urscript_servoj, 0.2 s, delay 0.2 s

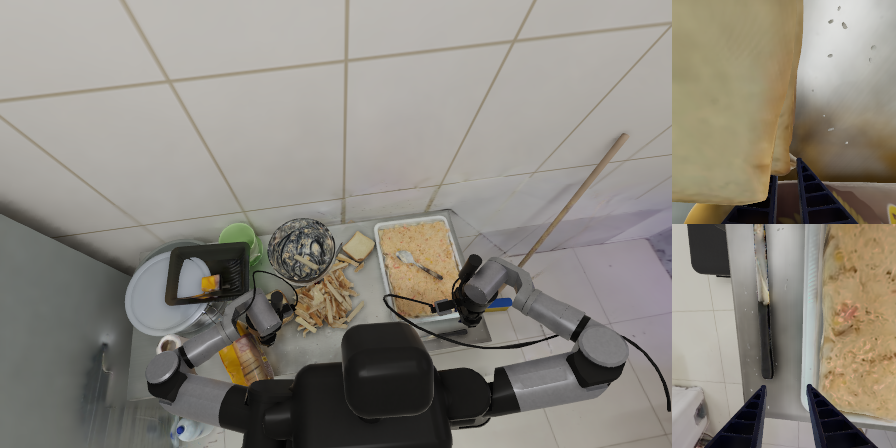R joints -86 -106 89 -128 -103 74 -145, 216 -343 112, -18 7 -98, 98 7 -17, 34. L joints -28 74 -37 -131 66 97 91, 218 312 18, -9 14 -99, -87 -50 1, 17. Camera 56 55 1244, 42 -2 -91, -8 -100 -1
servoj([-1.5038, -1.8444, 1.5448, -2.2312, -1.8058, 1.2906, -2.5281]) # right
rq_move(172) # right
servoj([-0.4866, 1.2928, -0.6462, -2.2915, 1.1451, 1.6894, 1.5824]) # left
rq_move(213) # left

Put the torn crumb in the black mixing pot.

rq_move(170) # right
servoj([-0.7064, 1.3524, -0.6597, -2.3981, 1.3632, 1.7684, 1.4364]) # left
rq_move(255) # left
